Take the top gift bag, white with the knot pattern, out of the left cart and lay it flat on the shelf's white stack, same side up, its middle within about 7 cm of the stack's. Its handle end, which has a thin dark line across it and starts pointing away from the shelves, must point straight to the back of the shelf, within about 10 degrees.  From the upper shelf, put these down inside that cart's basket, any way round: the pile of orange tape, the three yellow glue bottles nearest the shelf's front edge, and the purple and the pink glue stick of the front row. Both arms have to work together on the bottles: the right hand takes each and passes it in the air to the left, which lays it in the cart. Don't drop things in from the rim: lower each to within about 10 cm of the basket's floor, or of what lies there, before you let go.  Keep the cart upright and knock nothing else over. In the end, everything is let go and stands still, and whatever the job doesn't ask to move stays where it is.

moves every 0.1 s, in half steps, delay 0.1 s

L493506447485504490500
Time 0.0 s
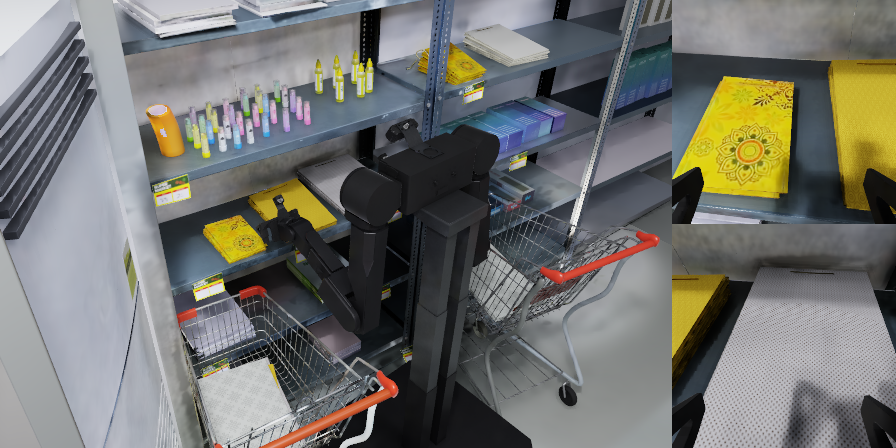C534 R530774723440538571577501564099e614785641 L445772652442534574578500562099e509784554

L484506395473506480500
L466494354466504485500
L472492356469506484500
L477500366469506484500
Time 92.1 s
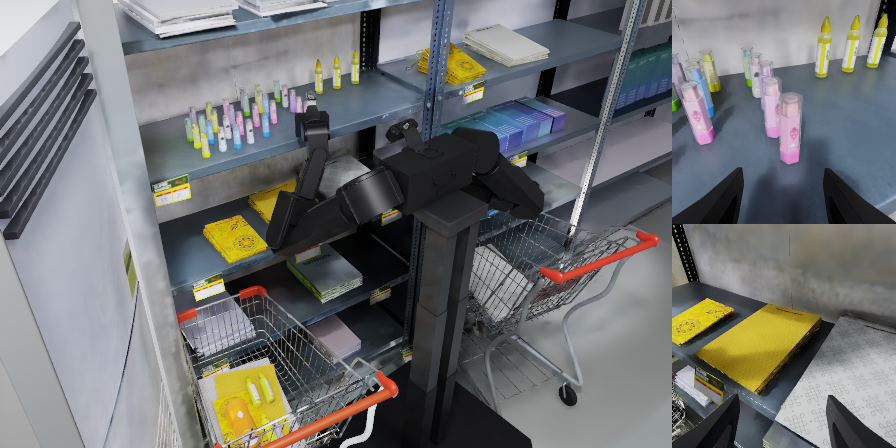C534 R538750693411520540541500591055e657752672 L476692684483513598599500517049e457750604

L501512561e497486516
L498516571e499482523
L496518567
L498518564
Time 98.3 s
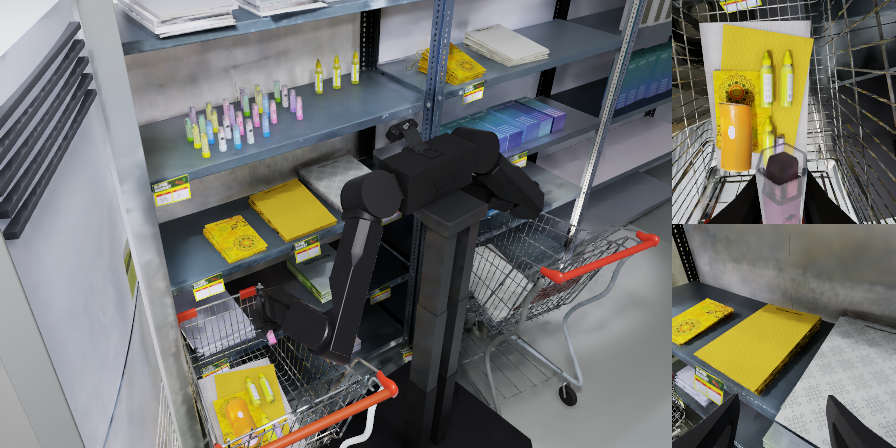C534 R538750693411520540541500591055e657752672 L448819570486597522591504541022e491743497

L517662470480496496490
L516660472480498496490
L516660472478498498490
L514660470478498498490
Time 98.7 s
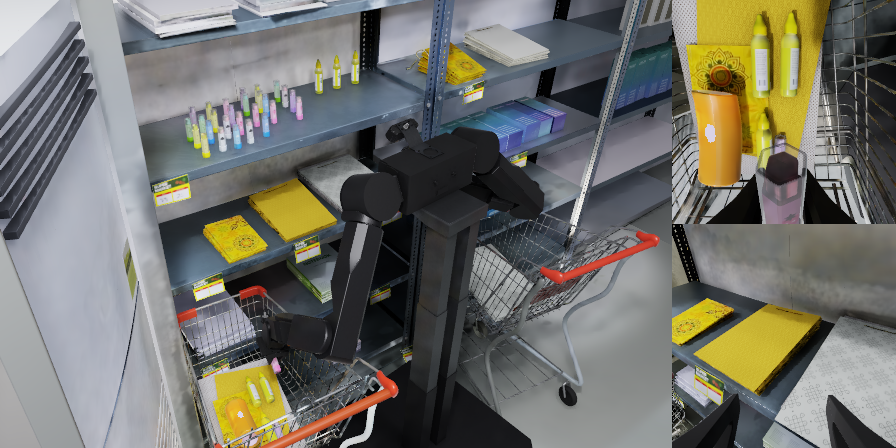C534 R538750693411520540541500591055e657752672 L450847567485598512591509541022e491756507

L520660470478496498490
L519646469481496497490
L517630470483498496490
L509608471485498496490
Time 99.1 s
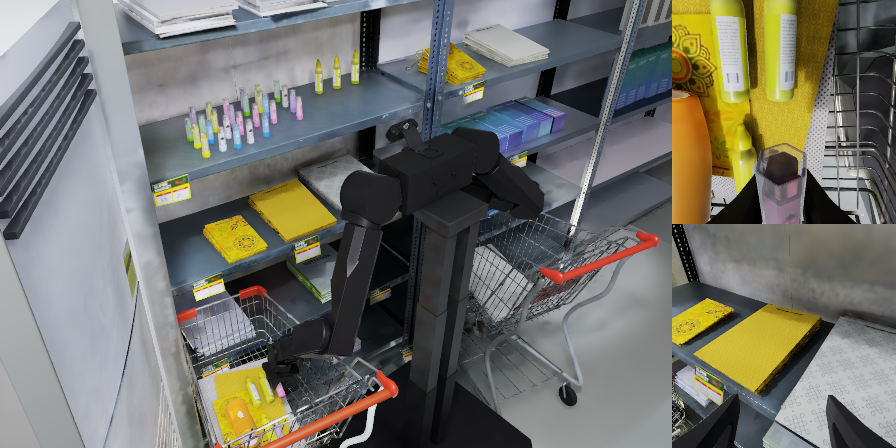C534 R538750693411520540541500591055e657752672 L453874566484599504590513541022e490768522

L506594474490498497490
L505556475490500497490
L512528473488500495490
L507508480493502499490
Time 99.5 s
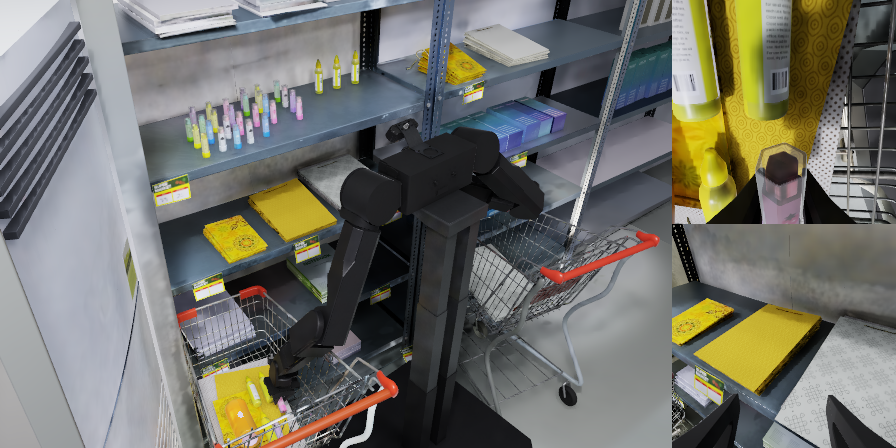C534 R538750693411520540541500591055e657752672 L453888564485599501590514542022e487773535

L503506484
L503506487
L505506488
L502504491
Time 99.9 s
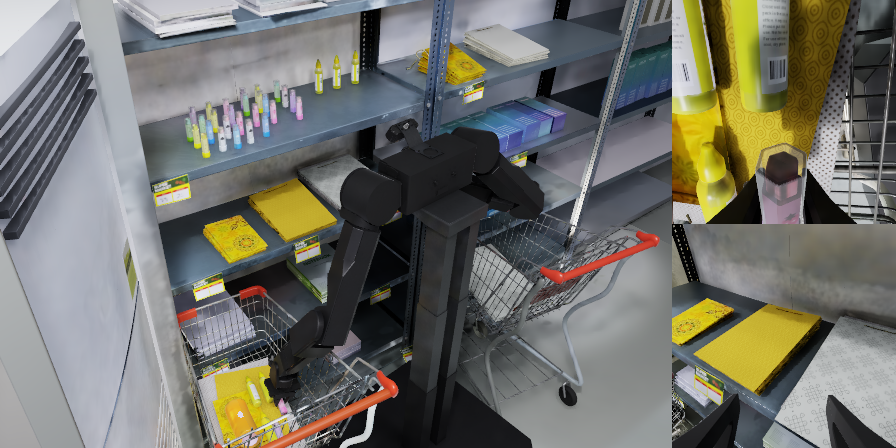C534 R538750693411520540541500591055e657752672 L453888563485599500590514541022e487773535

hold
hold
hold
hold
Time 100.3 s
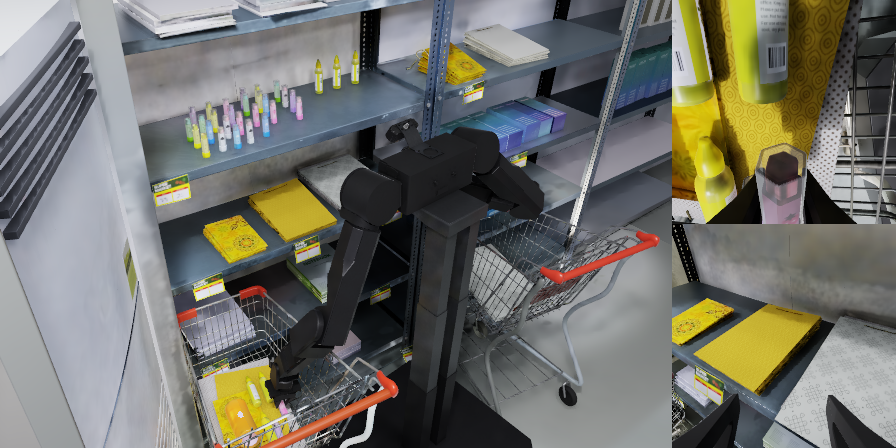C534 R538750693411520540541500591055e657752672 L454889562485599499590514540022e487773536

hold
hold
hold
L501500498500500500515
L501500498500500500515
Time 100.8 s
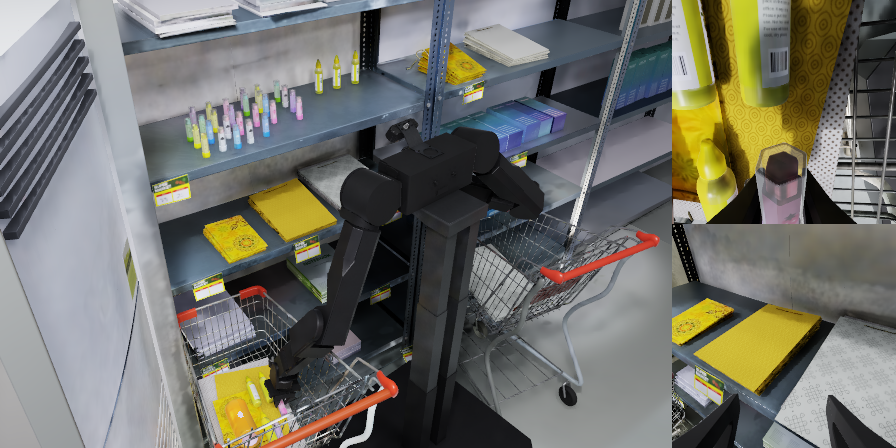C534 R538750693411520540541500591055e657752672 L453888562485599499590514540022e487773536

L502500501500500500514
hold
hold
hold
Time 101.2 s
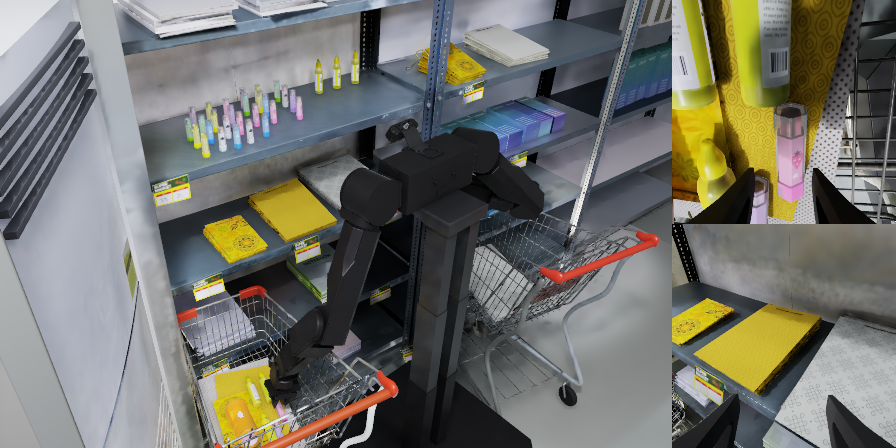C534 R538750693411520540541500591055e657752672 L453889562485599499590514540035e487773535

hold
L504450498
L507398498
L502362507512502502535
L490350502512502505535
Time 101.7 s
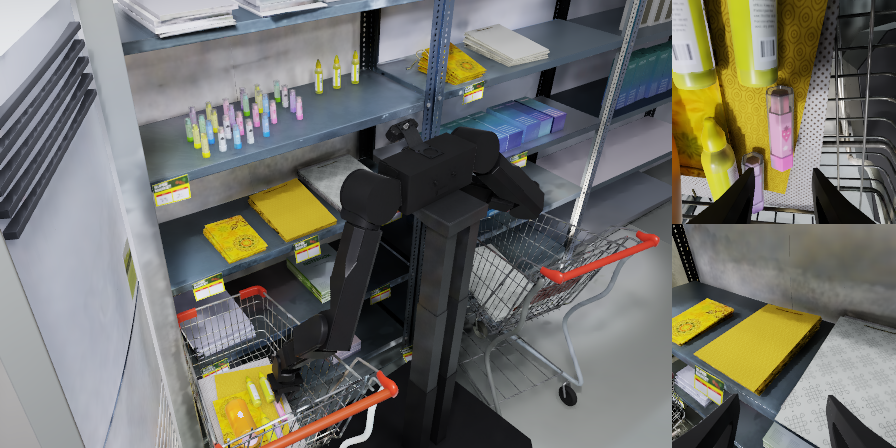C534 R538750693411520540541500591055e657752672 L457879562488599495591513540041e490770527

L479348522518504507522
L481354531522504505505
L481358526523504504500
L479358519522504502500
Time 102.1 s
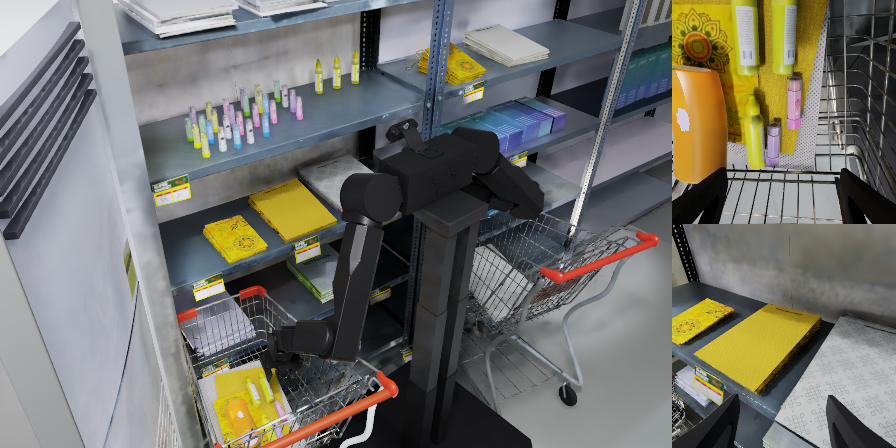C534 R538750693411520540541500591055e657752672 L454853563486599504590511542068e493758509

L479358516522506502500
L479358519523506504500
L482360516520506504500
L484362516519506503500
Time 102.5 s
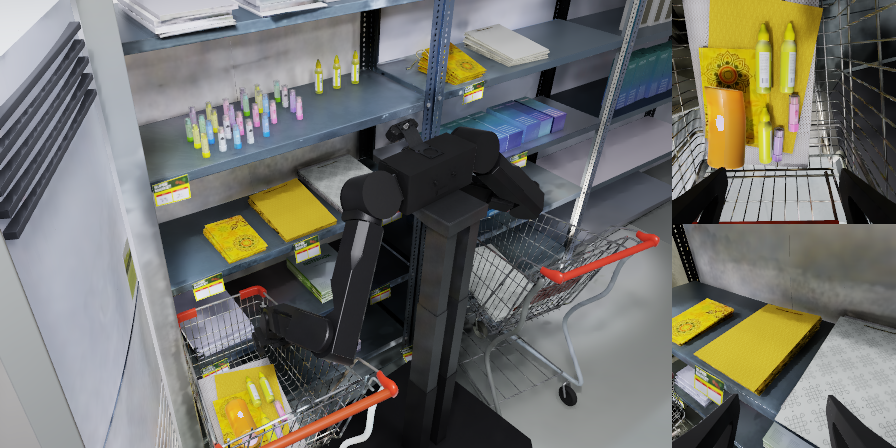C534 R538750693411520540541500591055e657752672 L450828566486597518590505543069e492745498

L485360518519506503500
L483360517519506503500e503438466
L493410512513506503500e504462480
L498462506505504504500
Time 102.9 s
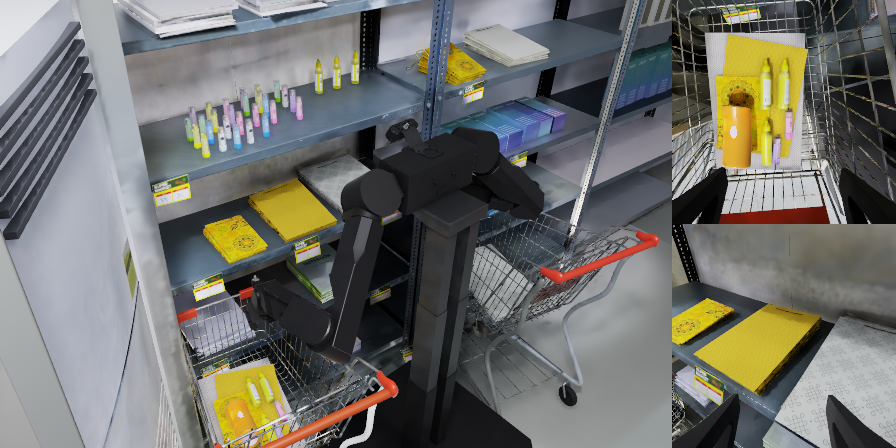C534 R538750693411520540541500591055e657752672 L446804569486594530591500542069e491735492

L510496501
L508496499
L510496501
L508496499
L507496501
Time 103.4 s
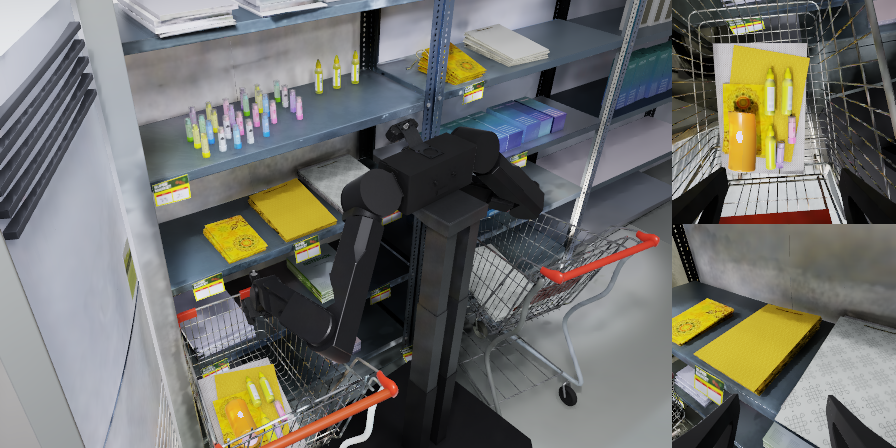C534 R538750693411520540541500591055e657752672 L446801570485594531591501541069e492733491

L506498500
hold
hold
hold
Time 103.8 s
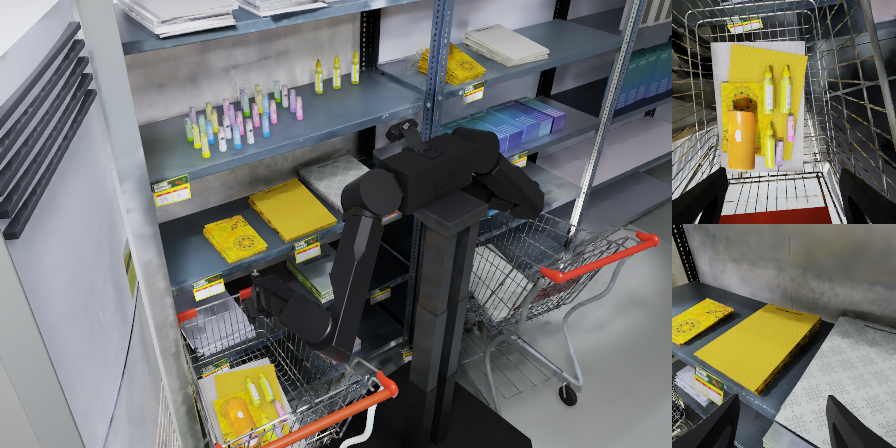C534 R538750693411520540541500591055e657752672 L447801570486594531592500540069e491733491

hold
hold
hold
hold
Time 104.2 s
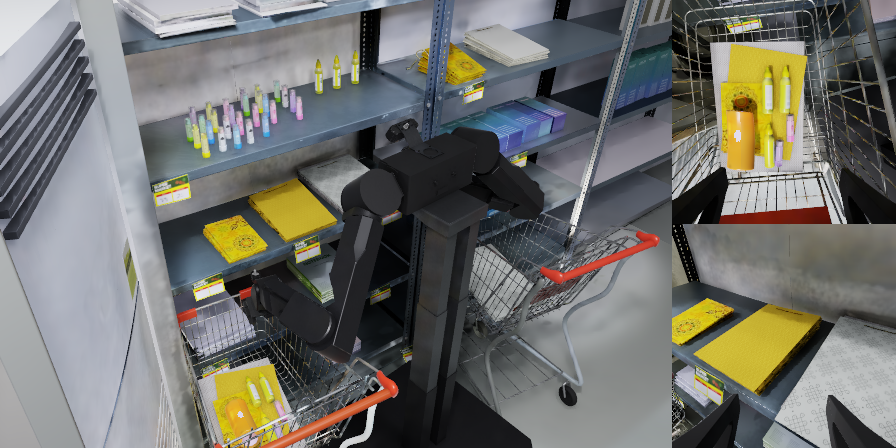C534 R538750693411520540541500591055e657752672 L447801570486594531592500540069e491733491

hold
hold
hold
hold
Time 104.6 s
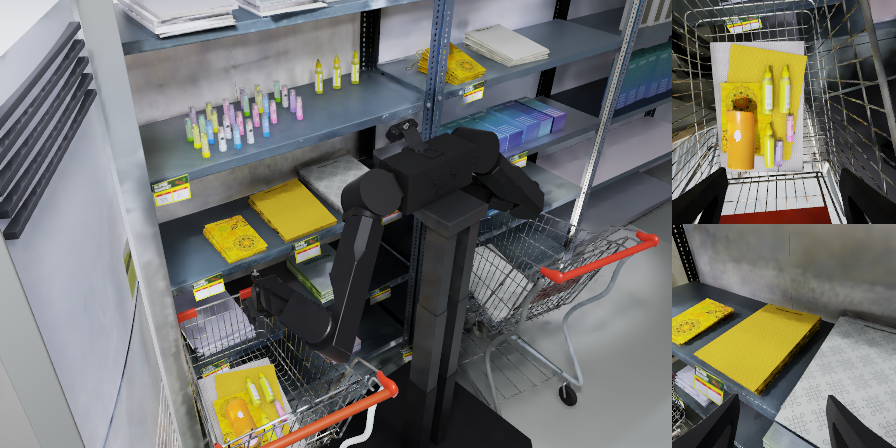C534 R538750693411520540541500591055e657752672 L447801570486594531592500540069e491732491

hold
hold
hold
hold
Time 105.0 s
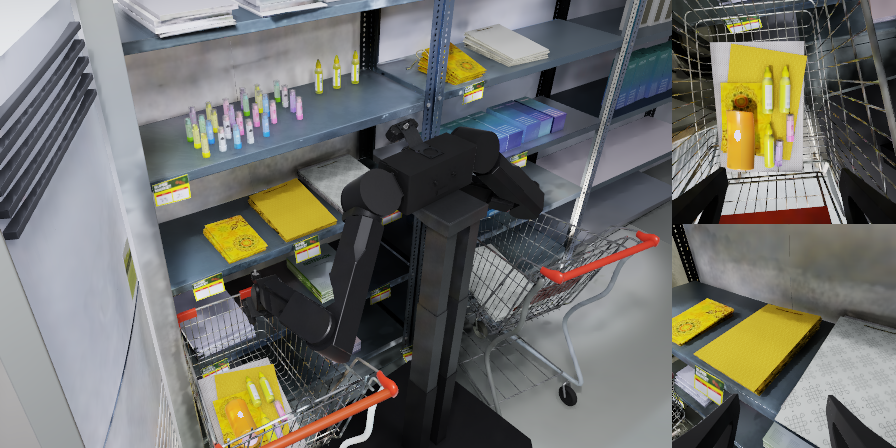C534 R538750693411520540541500591055e657752672 L447801570486594531592500540069e491732491

done
